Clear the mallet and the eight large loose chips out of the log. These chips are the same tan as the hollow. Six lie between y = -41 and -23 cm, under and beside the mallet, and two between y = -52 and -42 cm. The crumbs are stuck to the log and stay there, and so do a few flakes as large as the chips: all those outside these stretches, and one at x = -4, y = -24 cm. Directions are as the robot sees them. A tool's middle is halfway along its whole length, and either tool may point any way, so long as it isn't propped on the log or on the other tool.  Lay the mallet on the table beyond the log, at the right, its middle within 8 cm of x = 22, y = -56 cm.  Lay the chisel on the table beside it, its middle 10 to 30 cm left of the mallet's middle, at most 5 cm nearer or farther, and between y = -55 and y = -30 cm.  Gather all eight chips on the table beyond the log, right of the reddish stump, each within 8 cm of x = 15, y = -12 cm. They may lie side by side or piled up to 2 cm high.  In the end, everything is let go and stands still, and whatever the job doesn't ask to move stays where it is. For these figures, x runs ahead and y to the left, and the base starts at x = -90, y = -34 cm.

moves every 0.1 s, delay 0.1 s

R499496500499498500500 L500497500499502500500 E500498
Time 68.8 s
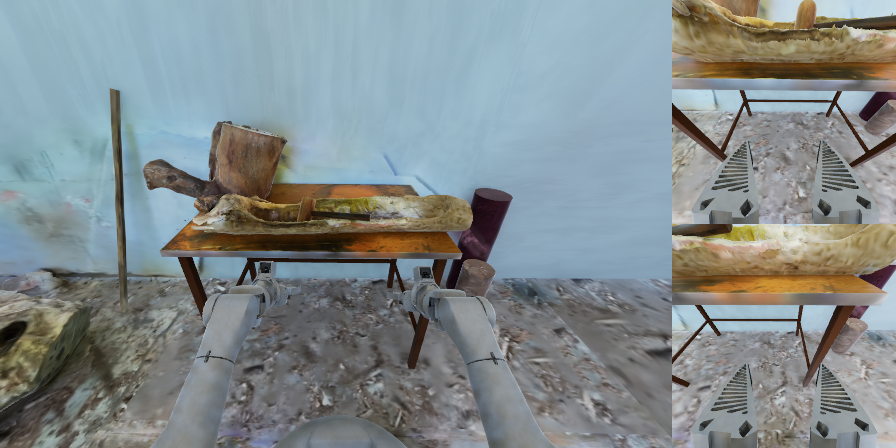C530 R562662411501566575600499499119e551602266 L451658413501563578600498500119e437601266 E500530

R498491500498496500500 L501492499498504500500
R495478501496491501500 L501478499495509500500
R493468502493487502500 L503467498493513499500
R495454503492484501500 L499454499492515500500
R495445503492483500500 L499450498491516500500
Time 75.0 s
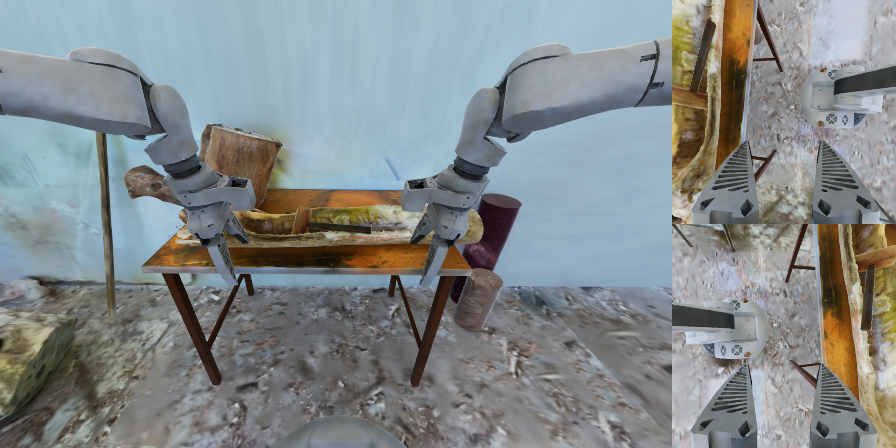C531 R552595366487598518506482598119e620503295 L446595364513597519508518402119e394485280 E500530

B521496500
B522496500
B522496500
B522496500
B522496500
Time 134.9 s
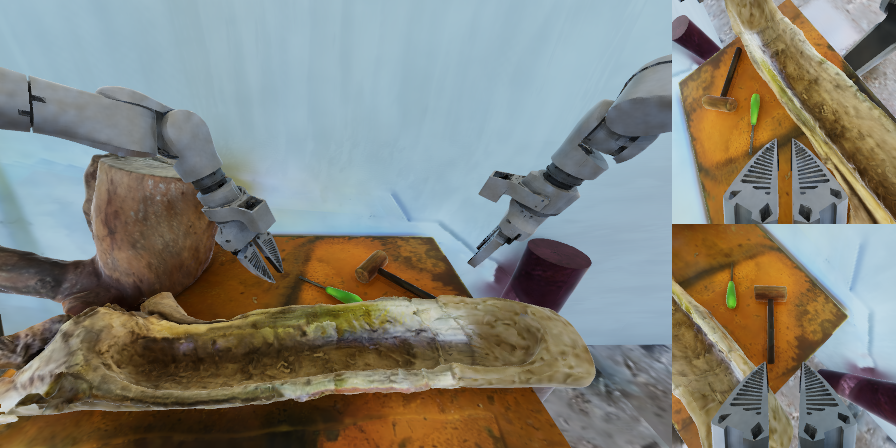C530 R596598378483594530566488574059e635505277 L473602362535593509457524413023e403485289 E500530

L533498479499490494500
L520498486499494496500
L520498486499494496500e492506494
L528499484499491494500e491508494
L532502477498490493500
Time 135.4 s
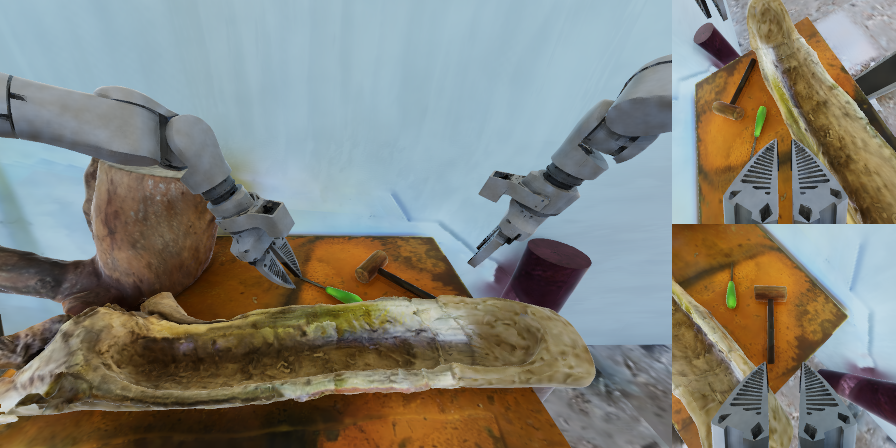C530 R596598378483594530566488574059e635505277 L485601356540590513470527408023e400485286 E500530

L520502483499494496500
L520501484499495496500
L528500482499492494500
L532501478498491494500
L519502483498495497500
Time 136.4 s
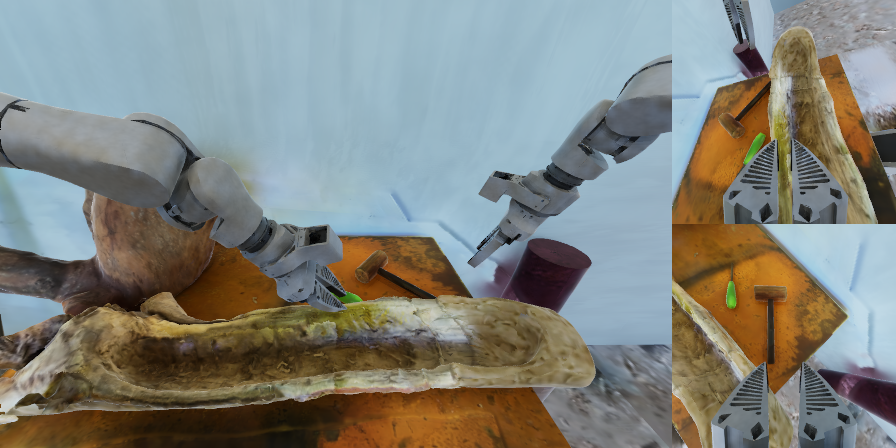C530 R596598378483594530566488574059e635505277 L511604343551582526501530405023e401490290 E500530

L515537489497496497500
L512524491498497498500
L509521493498498498500
L509520496498498498500
L508520497
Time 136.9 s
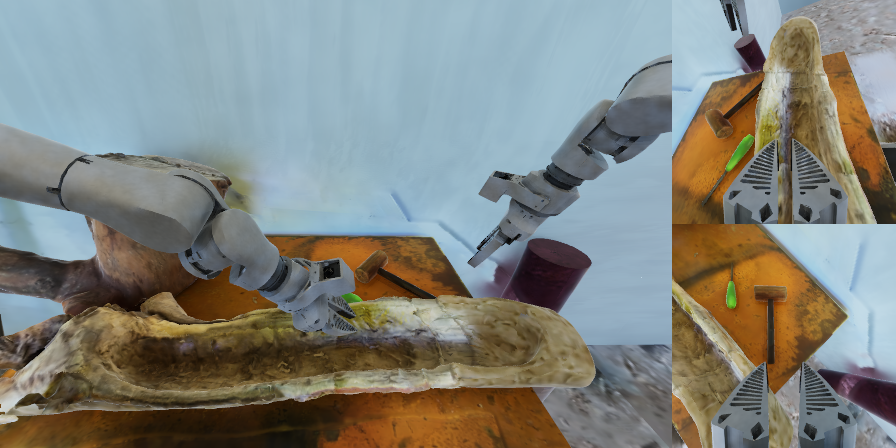C530 R596598378483594530566488574059e635505277 L516618341553580528508528404023e405498301 E500530

L507517497499499499500
L506513498499498498500e501514508
L505510498e500513505
L503506499
L502505500
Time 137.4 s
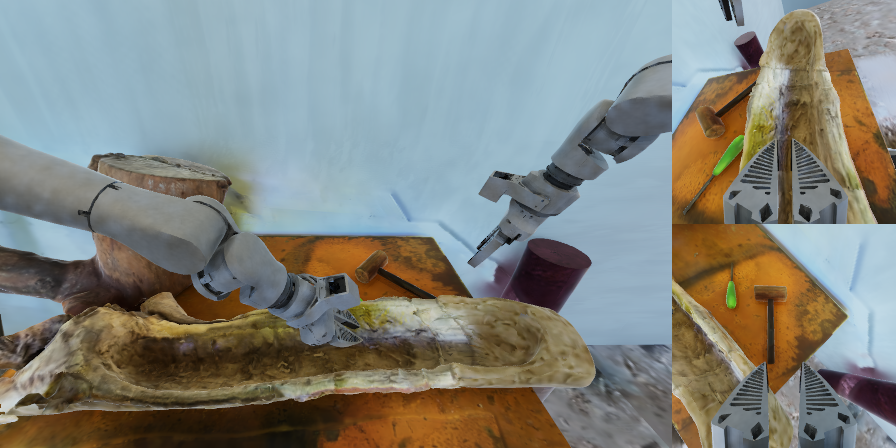C530 R596598378483594530566488574059e635505277 L519624340553580528511527404023e407503305 E500530

L502505500
L502505500500499499500
L503505500
L503505500
L503505500
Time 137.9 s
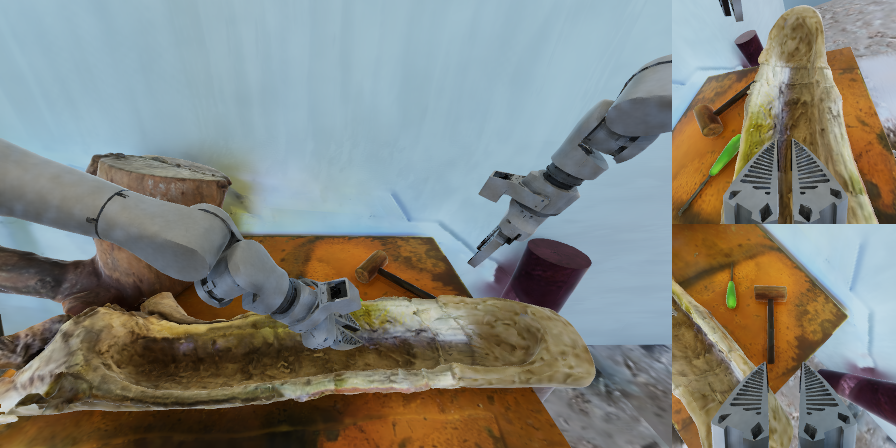C530 R596598378483594530566488574059e635505277 L519626340553579529512527404023e407505307 E500530

L503502500
L502500500
hold
hold
L507502501500499499495
L513504502500499499495
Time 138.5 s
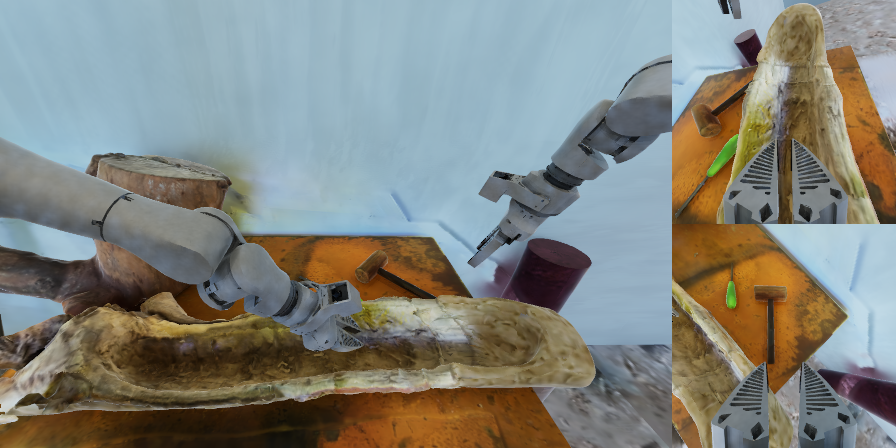C530 R596598378483594530566488574059e635505277 L520627341554579530512528405021e410506309 E500530

L519509500499499499495
L520510500
L518510499
L515509499
L511506499
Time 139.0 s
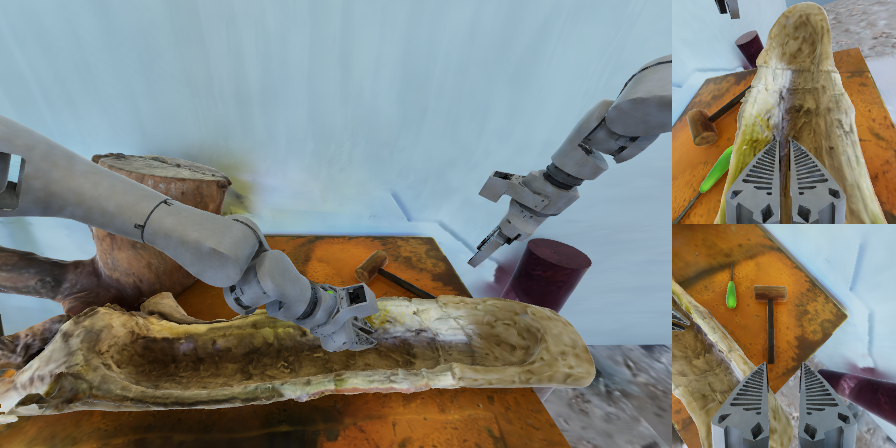C530 R596598378483594530566488574059e635505277 L528631342554579530513528405016e416509314 E500530

L507507498
L504507499
L503507499
L503506499
L503504499
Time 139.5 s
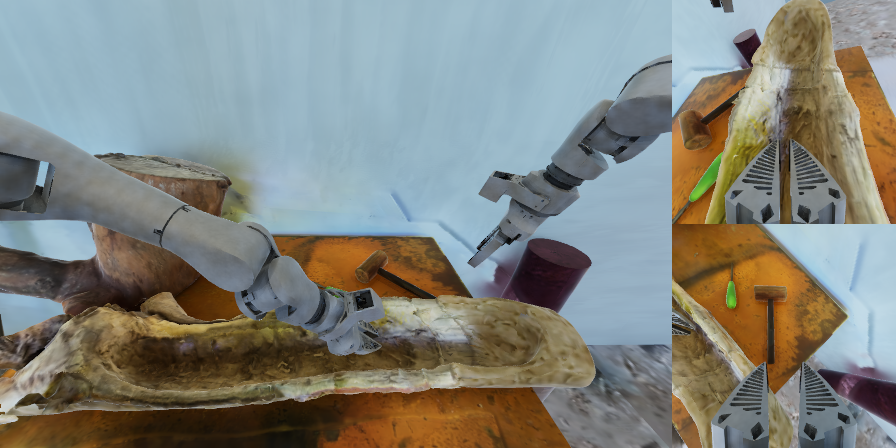C530 R596598378483594530566488574059e635505277 L531634342554579530513527405016e419511317 E500530

L502504500
L501504501
L501503500
L501503499
L501502500
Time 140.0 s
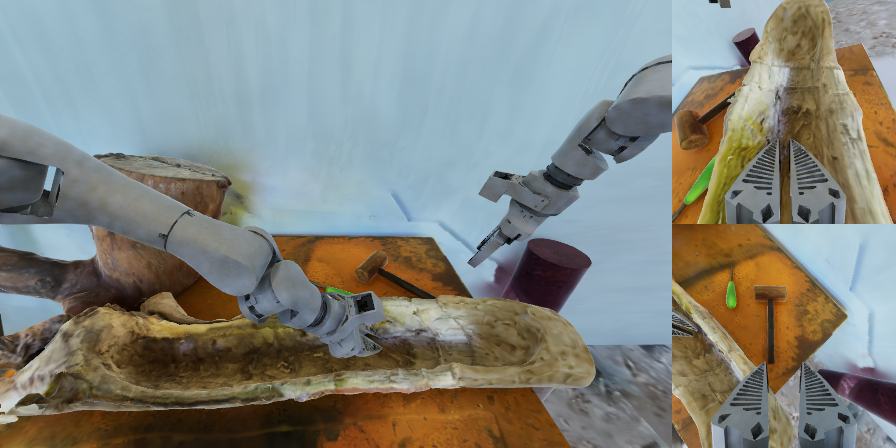C530 R596598378483594530566488574059e635505277 L531636342554579530513527405016e420512318 E500530

L500502500
Le497505499
hold
L499502499
hold
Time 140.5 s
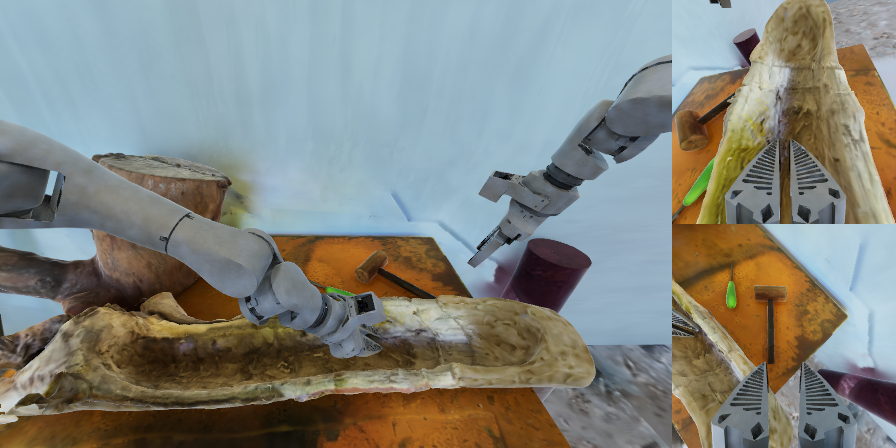C530 R596598378483594530566488574059e635505277 L532636342554579530514527405016e420514318 E500530

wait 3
L499501500
L499502500
L499502500
L500502500
L500502500
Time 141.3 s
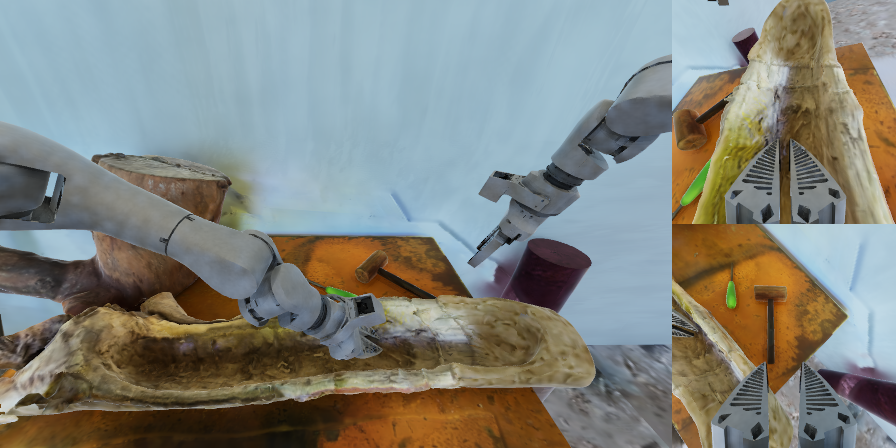C530 R596598378483594530566488574059e635505277 L531637342554579530513527405016e420514318 E500530

L500502501
L500502501
L500502502
hold
L500501501
L500501501
L500501501
L500501501
L500502501
L500502501
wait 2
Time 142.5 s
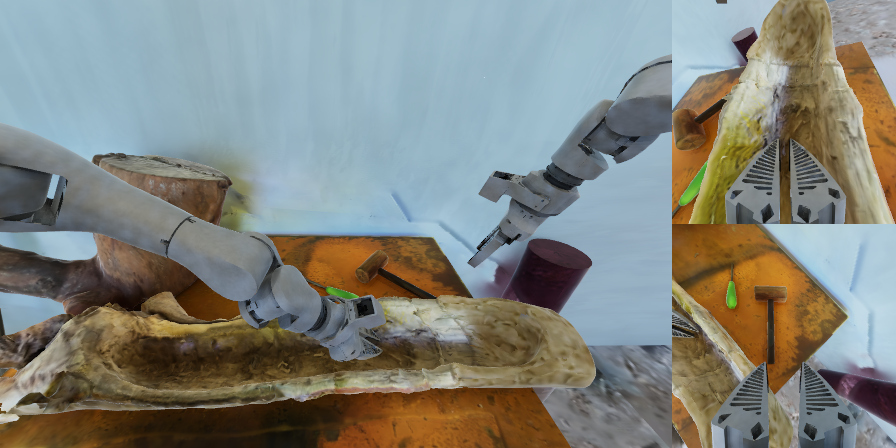C530 R596598378483594530566488574059e635505277 L531637342554579530513527405016e420515318 E500530

L500501501
L499501502
L499501502
L500501502
L500501501
L499501502
L499501501500499500495
L499501502500499500495
L500501501499499500495
L500501500499500500495
L500501499499500500495
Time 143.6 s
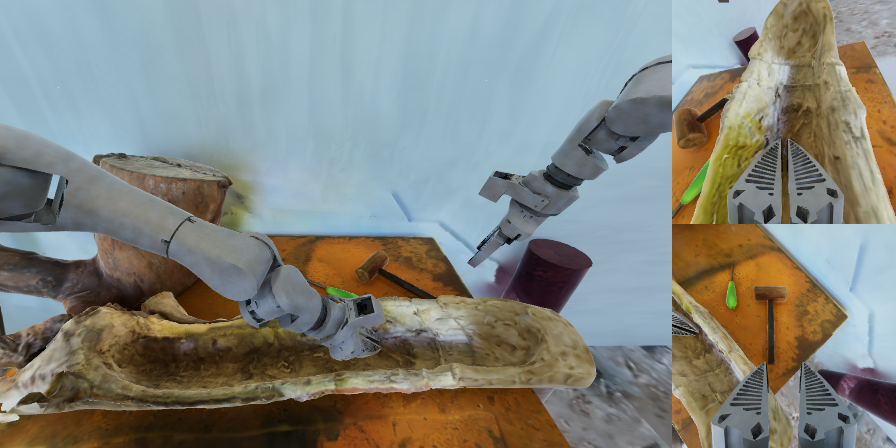C530 R596598378483594530566488574059e635505277 L531637342554579530514527405006e420515318 E500530

L499500499
hold
hold
hold
L500500500
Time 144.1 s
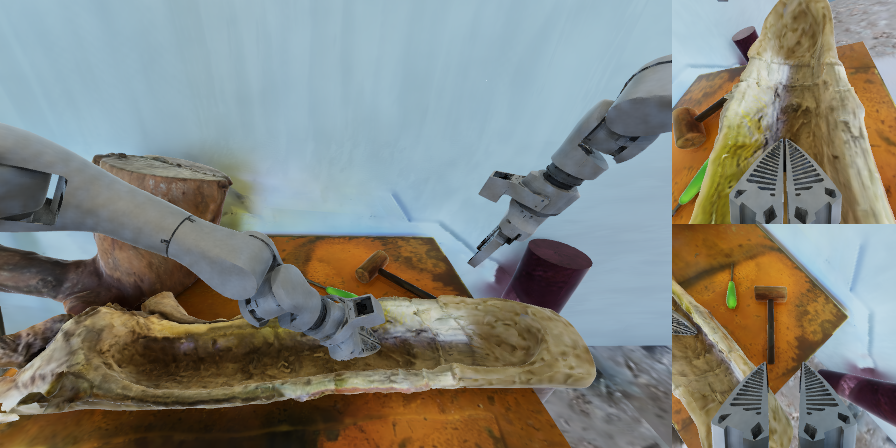C530 R596598378483594530566488574059e635505277 L531637342554579529513526404001e420514318 E500530

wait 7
L500499500
hold
L500497500
L500496500
L500492500
L500490501
L490485500
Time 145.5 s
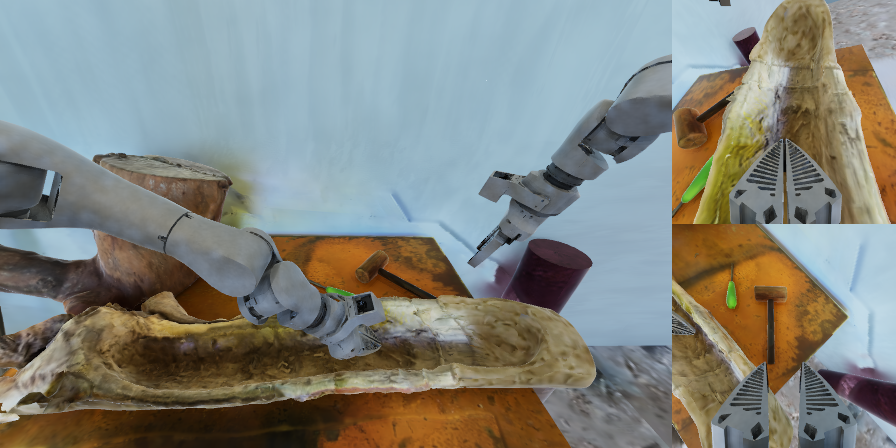C530 R596598378483594530566488574059e635505277 L531635342554579529514526404001e419513317 E500530

L480482498
L479485500
L484490503
L487494502
L489495501
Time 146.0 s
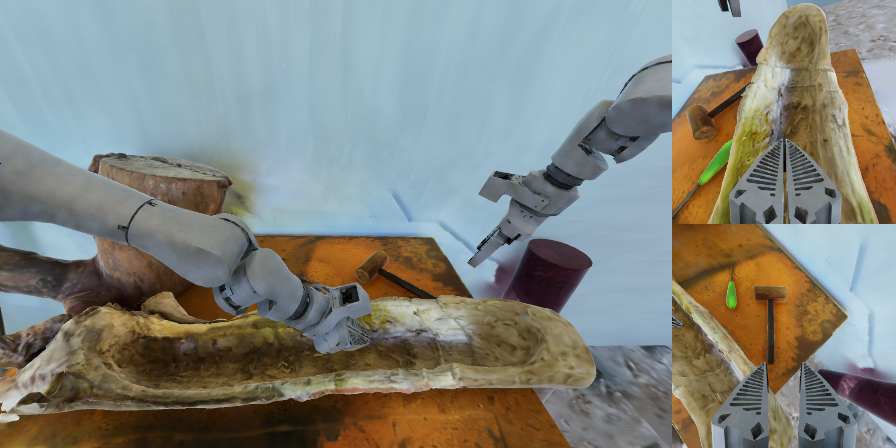C530 R596598378483594530566488574059e635505277 L524630340554579529514525404001e411508311 E500530

L491495502
L493496502
L496498502e493503496
L496499501e494504496
L494500499
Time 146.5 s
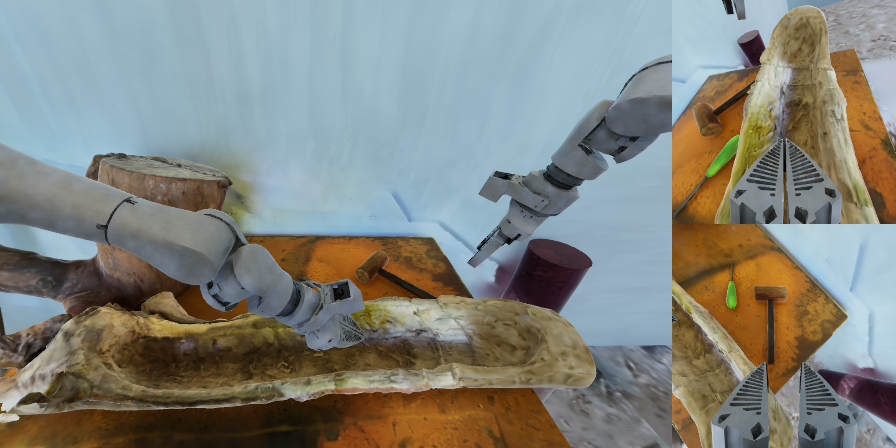C530 R596598378483594530566488574059e635505277 L521627341554579529514526404001e407508307 E500530

L494499499
L494498501
L496499501
L498499502
hold
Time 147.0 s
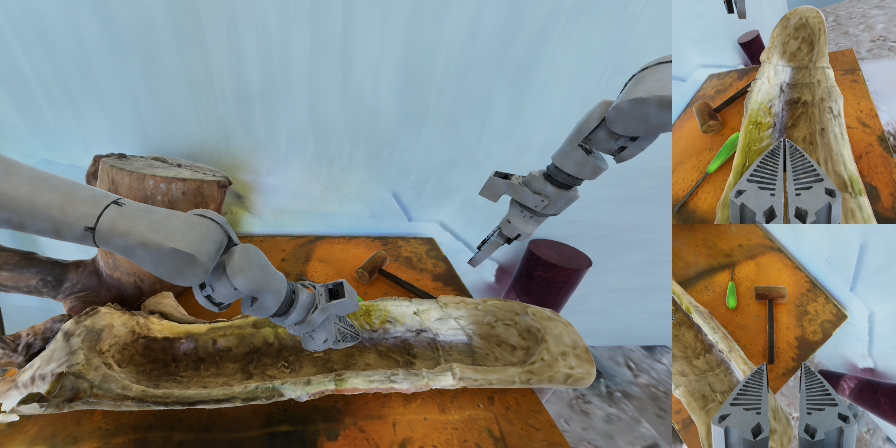C530 R596598378483594530566488574059e635505277 L519627340554579529514526404001e405508305 E500530

hold
hold
hold
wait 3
L497494499500500502500
L495488499499500503500
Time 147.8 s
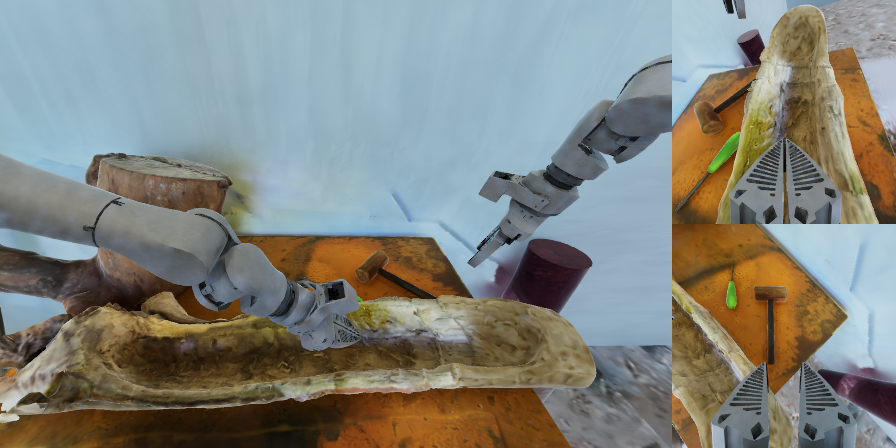C530 R596598378483594530566488574059e635505277 L518627340553579529514526404001e405507305 E500530

L488475497496499507500
L482463497494499510500
L475467506495500511500
L470478516496500510500
L469483518496499509500e501484491
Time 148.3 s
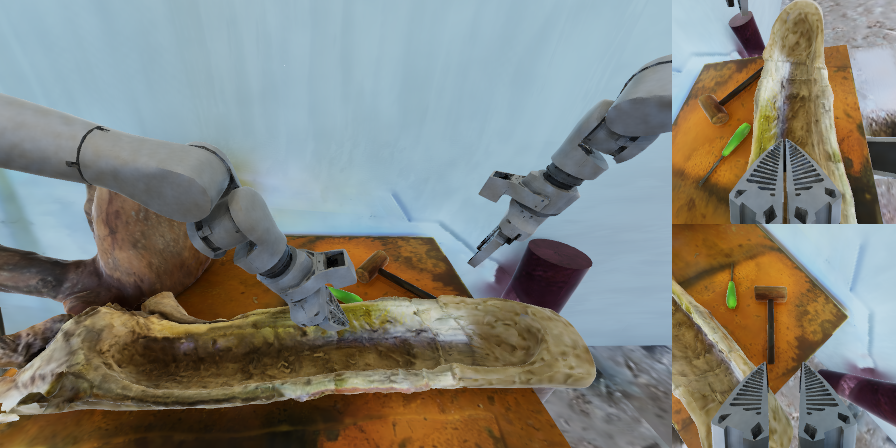C530 R596598378483594530566488574059e635505277 L510614340542588523511520403001e407494301 E500530

L470489520496499508500e500492495
L468498523496499507500
L468501524497499507500
L480500515498499505500
L481499515498499504500
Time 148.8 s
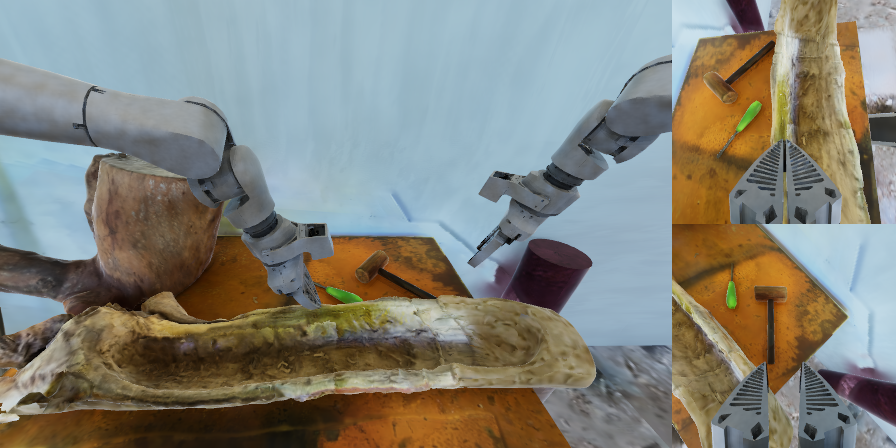C530 R596598378483594530566488574059e635505277 L495611349530594517509515401001e408489299 E500530

L474501519497500506500
L469500523497499507500
L481500515498499504500
L481500516498500504500
L475501519496500506500
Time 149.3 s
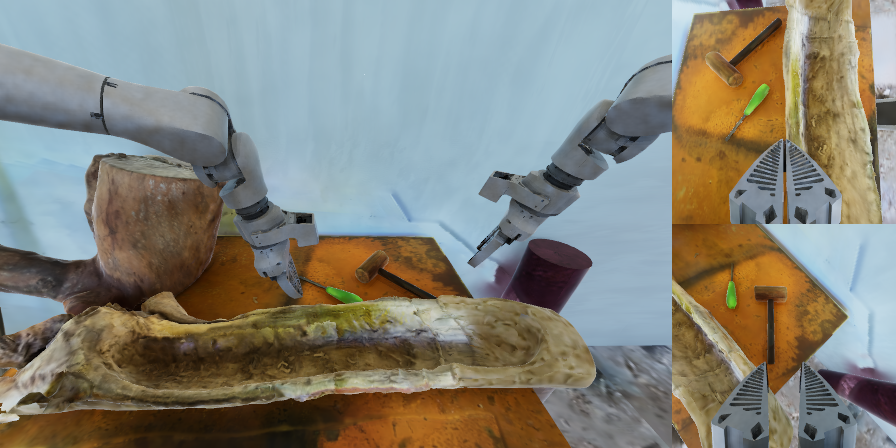C530 R596598378483594530566488574059e635505277 L483611356521597512508511401001e411487300 E500530

L472500524496500507500e511500510
L484500516498500504500e506503507
L485507515498499503500
L479512520497500504500
L477513525497500504500
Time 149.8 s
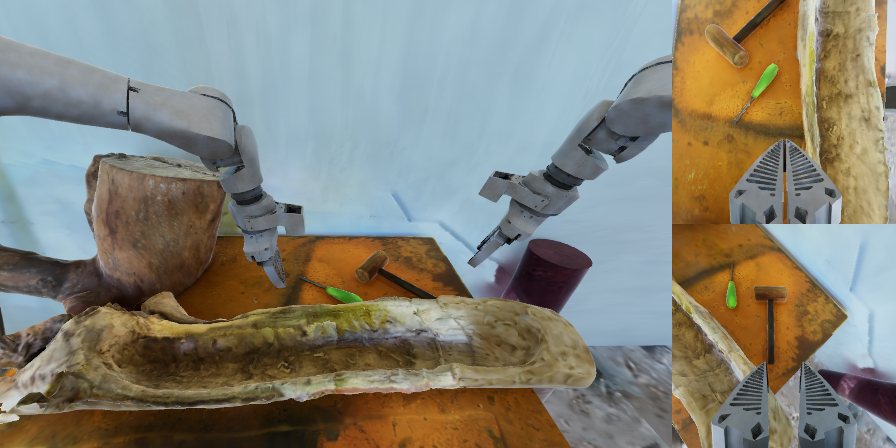C530 R596598378483594530566488574059e635505277 L470613367511599507508506401001e415487304 E500530

L487509516
L489512516499500502500
L486517521498501503500
L483520525498501503500
L490514516
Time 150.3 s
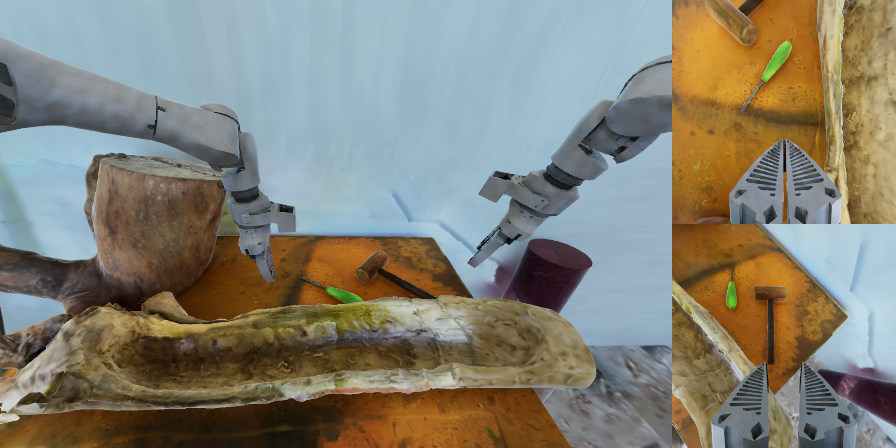C530 R596598378483594530566488574059e635505277 L462619378506600504508504400001e421491311 E500530

L490515516498500501500
L486518522498500502500
L483522525498500503500
L490516515
L491519513498501502500
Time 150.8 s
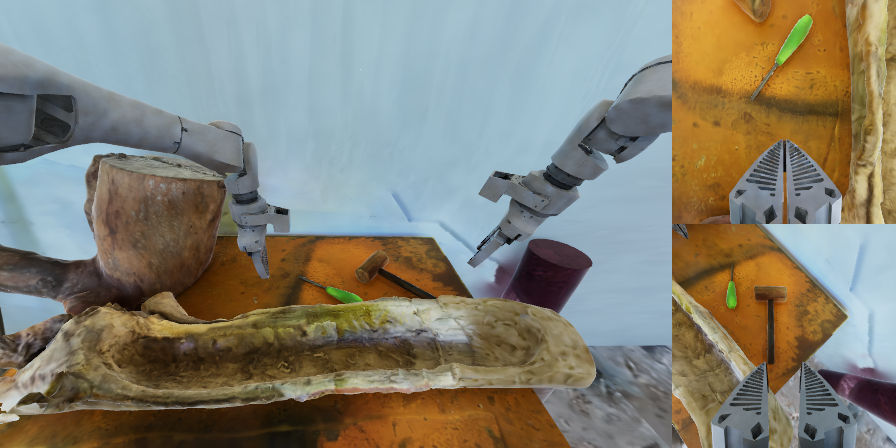C530 R596598378483594530566488574059e635505277 L455625387503600502509502400001e427497317 E500530

L489523516498501502500
L489525516498501502500
L494518509
L499517503
L500518500
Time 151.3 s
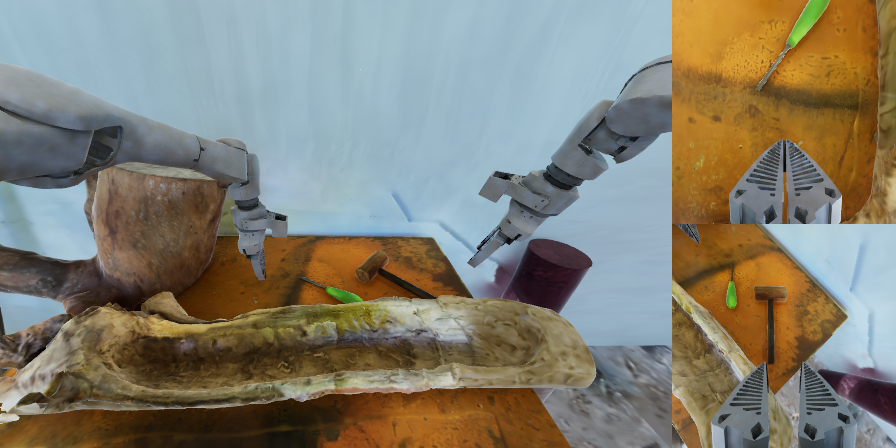C530 R596598378483594530566488574059e635505277 L450634393500600500508500400001e434505322 E500530

L501518500
L501515501
L501512501
L501509501
L502508501
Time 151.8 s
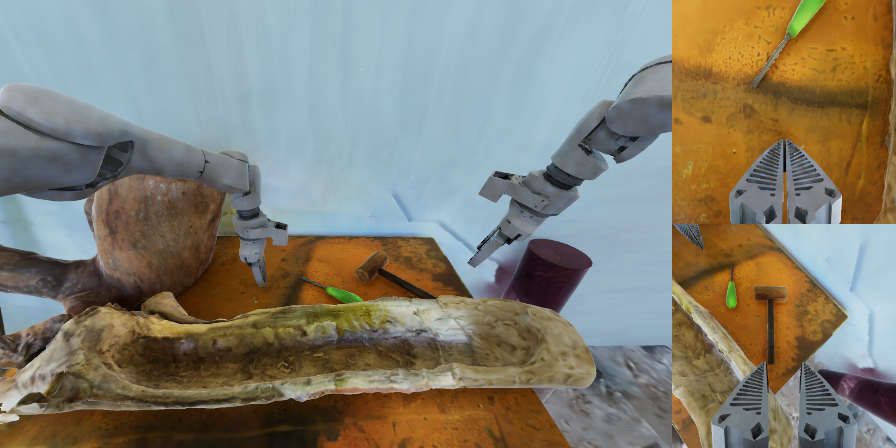C530 R596598378483594530566488574059e635505277 L450639393500600500508500400001e435509323 E500530

L502507502
L502507501
L502507501
L502507501
L502505501
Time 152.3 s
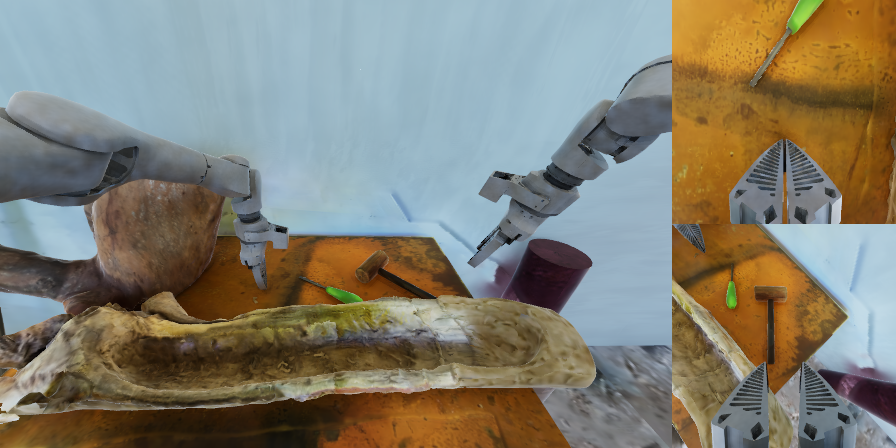C530 R596598378483594530566488574059e635505277 L450642393500600500508500400001e435510323 E500530

L502503501501500500518
L502502501501500500518
L501502500500500500512
hold
hold
